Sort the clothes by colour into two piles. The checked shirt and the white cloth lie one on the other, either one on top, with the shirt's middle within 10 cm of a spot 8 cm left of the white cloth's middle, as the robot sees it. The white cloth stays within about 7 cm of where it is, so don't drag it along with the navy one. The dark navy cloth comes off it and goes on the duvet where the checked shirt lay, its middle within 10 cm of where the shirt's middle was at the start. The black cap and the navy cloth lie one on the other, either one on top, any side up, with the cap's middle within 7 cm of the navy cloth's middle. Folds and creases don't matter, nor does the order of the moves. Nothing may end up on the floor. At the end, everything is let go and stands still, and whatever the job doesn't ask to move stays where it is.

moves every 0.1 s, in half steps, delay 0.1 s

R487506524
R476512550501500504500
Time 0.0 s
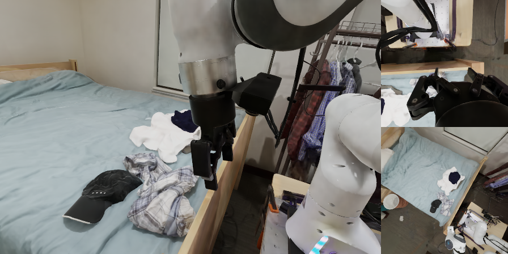C525 R520563328525597497456509411088e616458330

R455522593501502507500
R441530627500502508500
R431538649500502508500
R427540656500502508500
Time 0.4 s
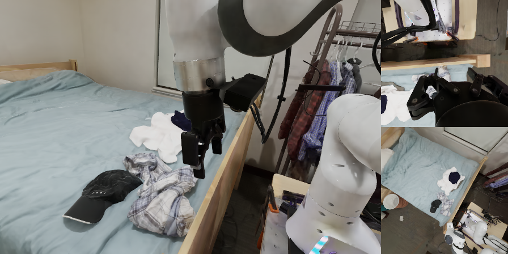C525 R513566342520598498454507412088e610456331

R422540657500500508500
R419540654500500508500
R418540656500500508500
R418540656501500507500
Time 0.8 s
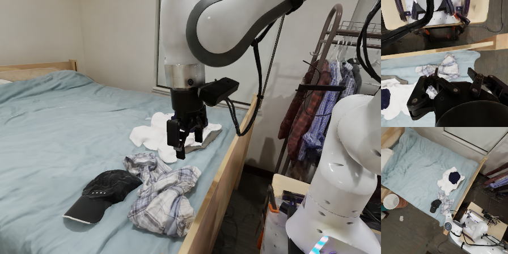C525 R503572365514599498452505413088e597454337

R418552653503498508500
R419564651503498508500
R425588640501498510500
R429608630501500510500
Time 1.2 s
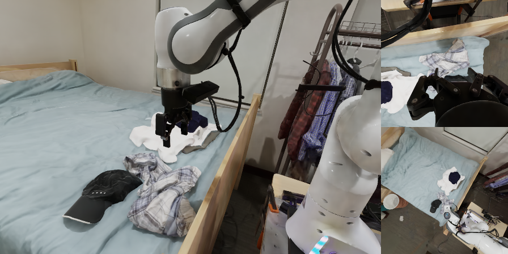C525 R493578384508600499450503413088e584454345

R441630610501500510500
R451644592503500508500
R463636568501498507500
R472620551
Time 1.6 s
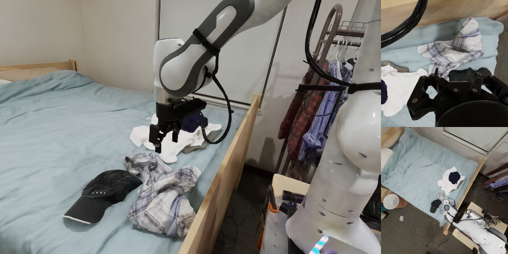C525 R485596399502600499449501414088e568459356

R480576534
R486538523
R492510517
R494496514
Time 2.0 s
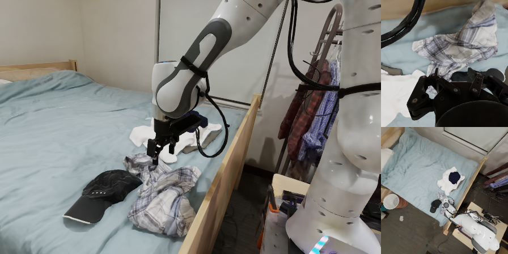C525 R483609403501600499449500414088e559465363

R500494511
R504498507
R507500501
R507500499
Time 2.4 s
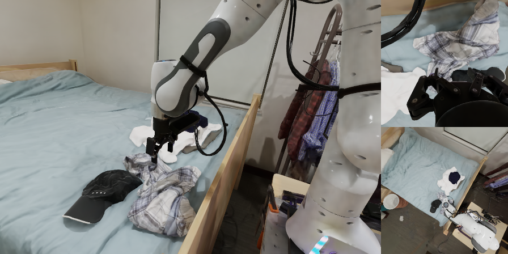C525 R482608405501600500450500413088e558465364

R506500497
R504500496
R504500496
R504500496
R504500496
R504500496
R504500496
R504500496
hold
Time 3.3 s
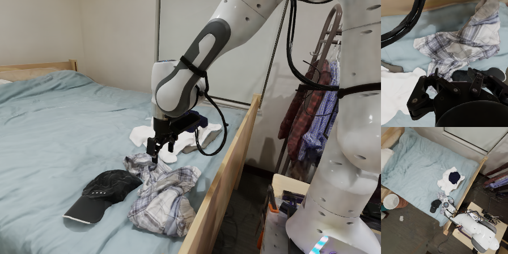C525 R482608405501600500450500413088e558465364

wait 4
R499526501
R500556506
R497590511
R493620516
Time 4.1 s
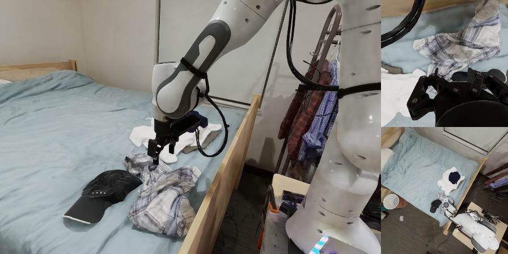C525 R483612404502600499450500413088e556467365

R490620518
R487608518
R482588518
R477572520
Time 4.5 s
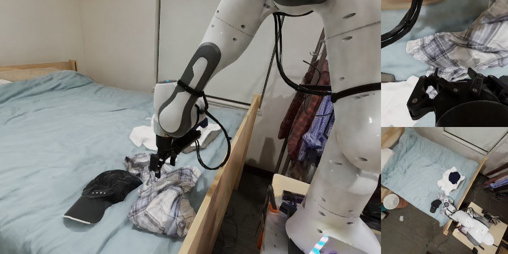C525 R485626404502600499450500413088e550472369

R476550518501502504460
R477536517503502503460
R482528516503502503460
R487528513501502501460
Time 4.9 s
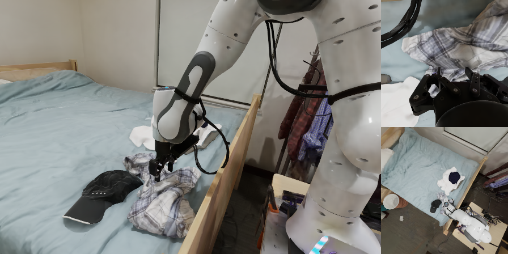C525 R483629405501600499450500413071e547475371

R493532513501502501460
R497532511500504500460
R500532511500504500460
R503526508500502500463
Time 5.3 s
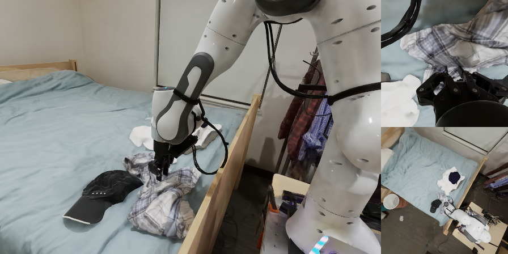C525 R482630406500600500450500413032e546476372

R500522503500502500473
R496516493500500500482
R492512489499500499491
R492508489499500499491
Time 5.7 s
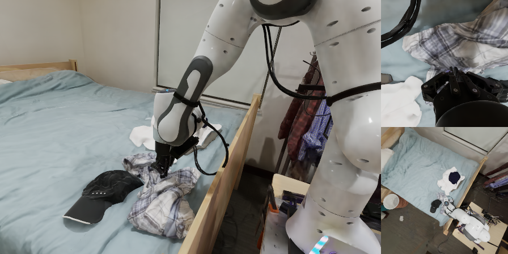C525 R483632408500600501449501414009e546477373

R493508487499500499491
R493506487
R493506487
R493506487
R493506487
R493506487
R493506487
R493506487
R493506487
R493506487
R493506487
R492506489
R493506487
R493506487
R493506487
R492506489
R492506489
R492506489
R492478489
R490452490
R489404492
R487360493
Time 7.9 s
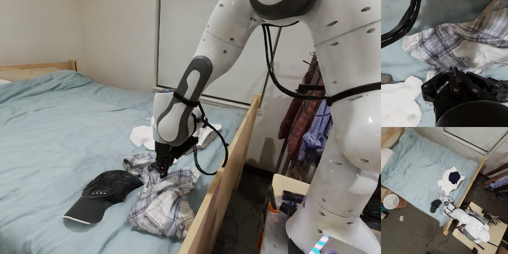C525 R483630408501600500449501414009e547475371

R490320501
R494294508
R500284520
R507286527
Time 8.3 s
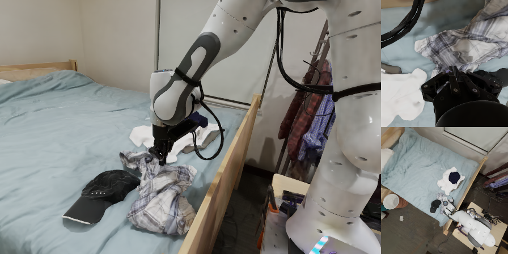C525 R481609410503600501449502414009e556468366

R513296538
R516306544497500506491
R514330540497498506491
R511352534497498506491
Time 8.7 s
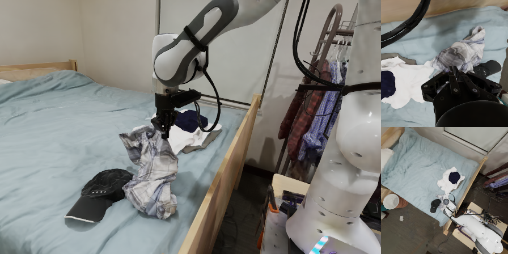C525 R483588416503600501449503414009e566461361

R506394517497498506491
R503430503497498506491
R500454494496498504491
R500464489496498504491
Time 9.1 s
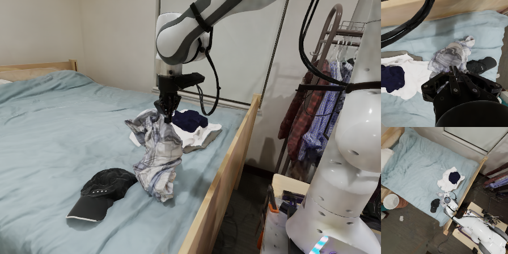C525 R484576421502600502449503414009e571459359

R499464490496498504491
R499464490497498506491
R499466493
R500472494
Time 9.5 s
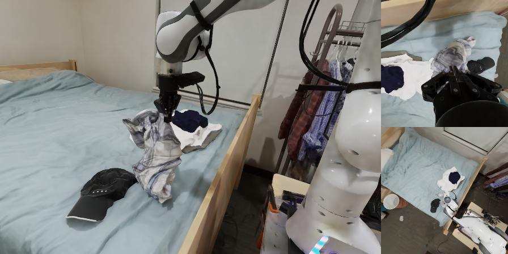C525 R483574420501600500449501414009e572458358

R503480497
R504492499
hold
R503508500
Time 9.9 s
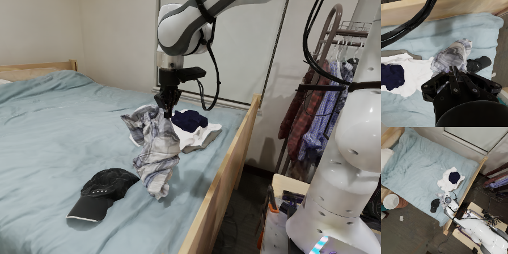C525 R483571419500600500450500414009e574457357

R503510500
R503510500
R500508500
R500506500
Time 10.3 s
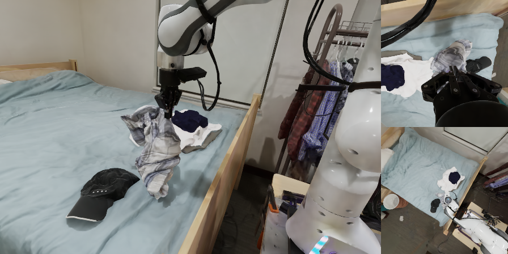C525 R484571419500600500450500414009e574457357

R497504500
R496502501
R494502503
R494502503
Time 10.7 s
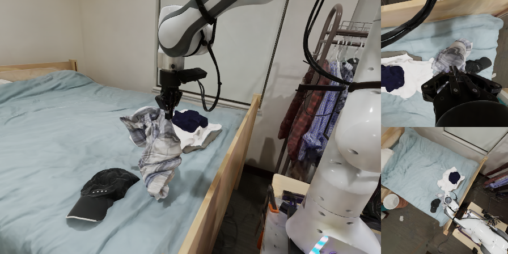C525 R484572419501600500450500414009e574457357

R494502503
R496502501
hold
hold
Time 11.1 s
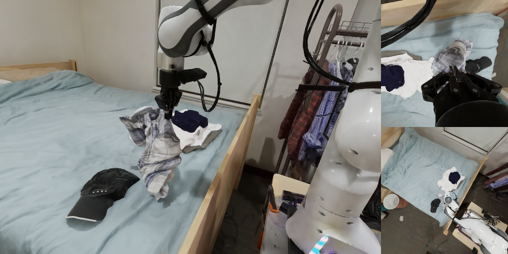C525 R484572419500600500450500414009e574458357

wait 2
R500494528501502501491
R503488557504504504491
R507480606508506506491
R510472646511508508491
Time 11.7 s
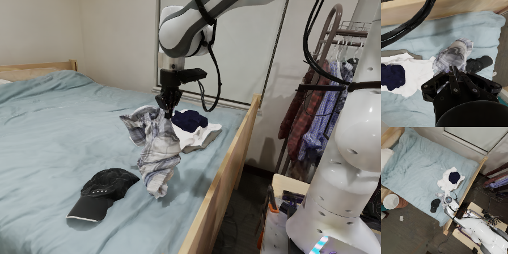C525 R484571424498600502448501414009e573458358

R509468675514510508491
R507468688516510507491
R506472690516508507491
R503476690516508507491
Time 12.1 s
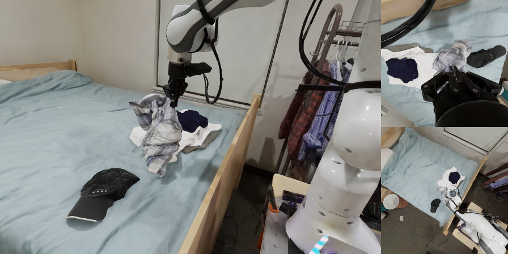C525 R487566449492599509443503418009e572460364

R503488690517508508491
R503500690517510508491
R503518678514508508491
R503532667511508508491
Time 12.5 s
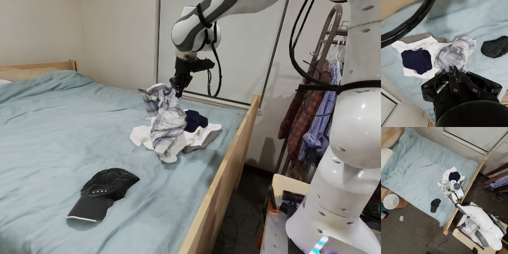C525 R490565475488598518439508421009e567465373

R503546650508504506491
R503554639
R506562627
R506570622
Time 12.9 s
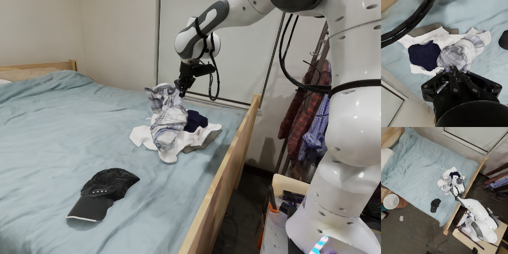C525 R493571492487597522437509423009e563472383

R507578615
R509586610
R506584599
R504582589
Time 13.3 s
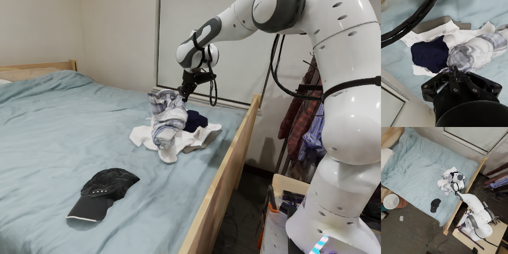C525 R497582506487597522437509423009e560482393

R496556564
R489532542
R484512524
R484504513
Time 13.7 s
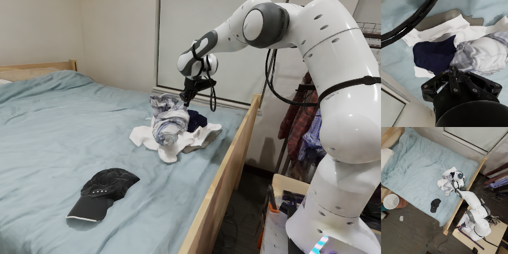C525 R498591515487597523437510423009e558490400

R487504507
R490506504
R493506504
R497506503
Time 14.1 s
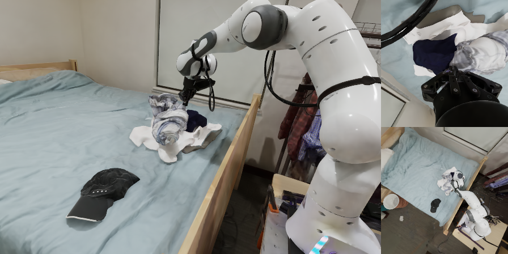C525 R497590516486596523437510423009e558491401

R500504500
hold
hold
hold
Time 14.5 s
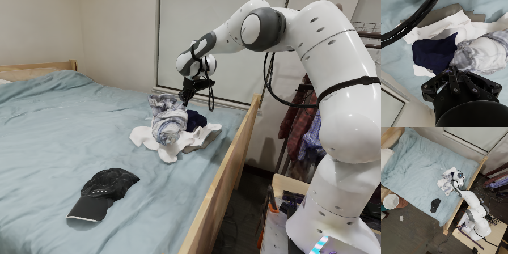C525 R496591516486596522437509422009e558492401

hold
hold
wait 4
R500500497499500499525
R500500497499500499525
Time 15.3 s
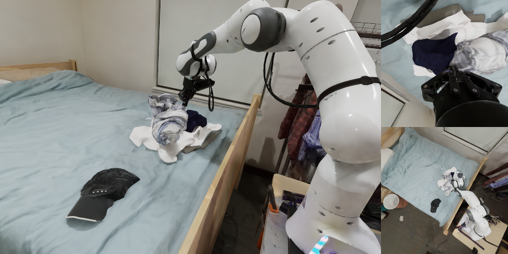C525 R496591516486597522438509422009e558492401

R501500499499500499525
R501500499500500500515
R500500500500500500506
hold
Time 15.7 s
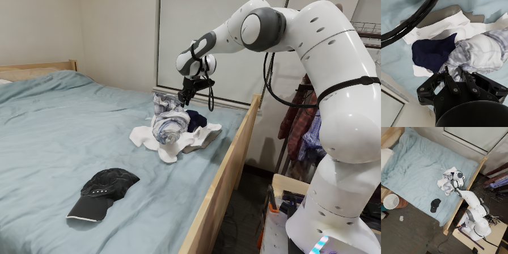C525 R496591516486597522438509422034e558492401

hold
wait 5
R517482500500506506508
R533464499499510510508
R562440503497518520523
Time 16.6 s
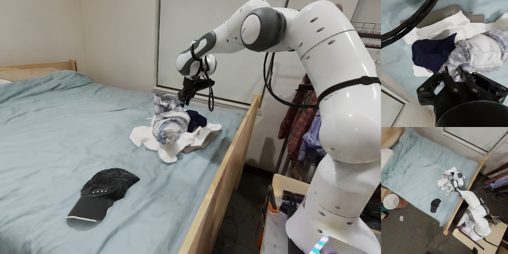C525 R497590517485597522436507423042e560491401

R588422503497524528516
R610446514496528535528
R620478524496532538518
R616526534496532535524
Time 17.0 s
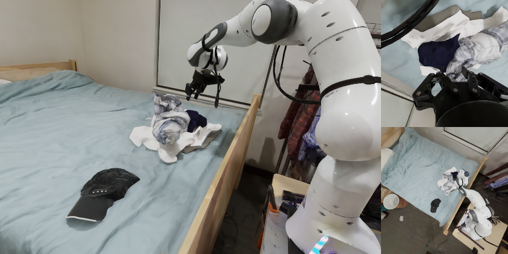C525 R510581522473594522426494433063e567487402

R606564544497530534519
R581572541499526527516
R559570542500522523507
R531548528501514513506
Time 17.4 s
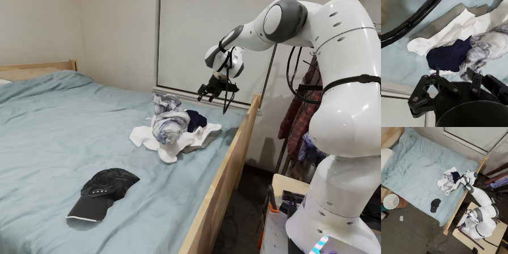C525 R526590528462589524420480444089e576488406

R510526518503508508500
R496506513504504504500
R492498511
R494498511
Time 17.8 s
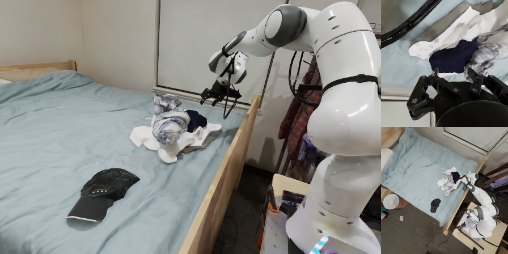C525 R527593529460588524419478446088e578490408

R500500511
R503502508
R503504506
R501504501
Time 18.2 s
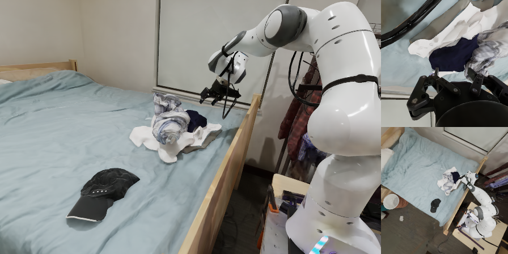C525 R527592531459588526419478446088e578490408

hold
hold
hold
hold
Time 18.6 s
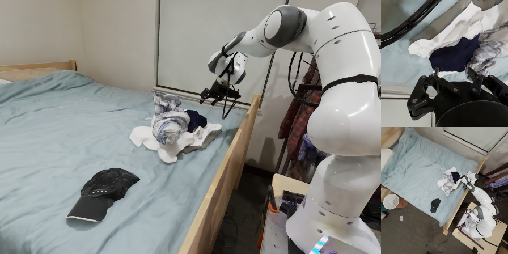C525 R527593531459588526418478446088e577492409

hold
R486526508
R473552516
R459582527
R448604535
R451598538
R455584537
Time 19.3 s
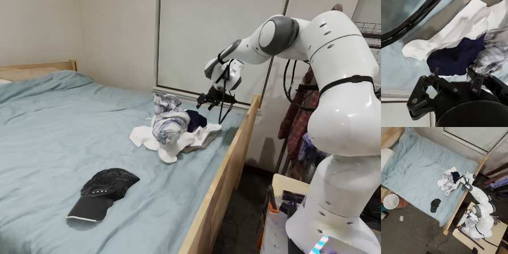C525 R521605533459588525419477446088e575499413

R463564534
R470550533
R480530525500502497460
R487516518500504497460
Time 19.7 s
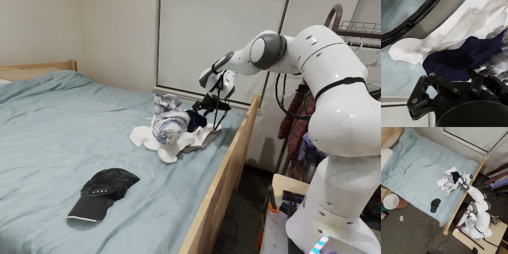C525 R517614536458587526420477445086e573509416

R493506513500504497460
R496502507499502496460
R497506503499502496460
R499510499497502494460
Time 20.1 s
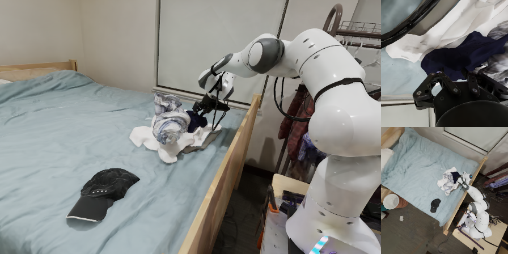C525 R516613538457586527419477445052e572511417

R500514497497502494460
R504514499497500494463
R508512500499500496473
R506510497499500499482
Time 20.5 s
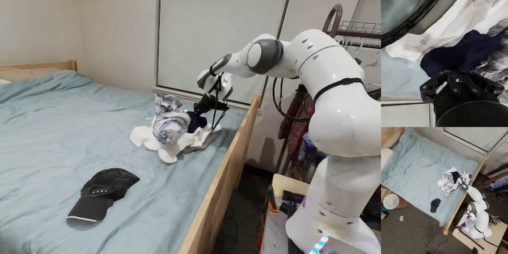C525 R516614538459587527418479446009e571512417

R500508494497500500491
R499502493497498500491
R497500494497498500491
R497500494
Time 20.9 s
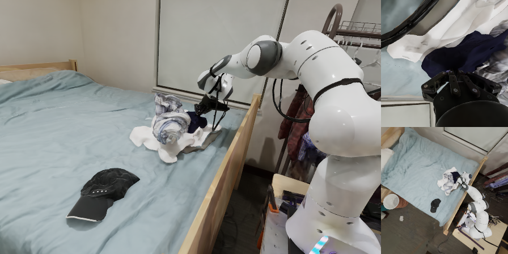C525 R516615538460588527418478447009e571512417

R499500493
R499500493
R499500493
R499500493
R499500493
R500500494
R499500496
R499500496
R499500496
hold
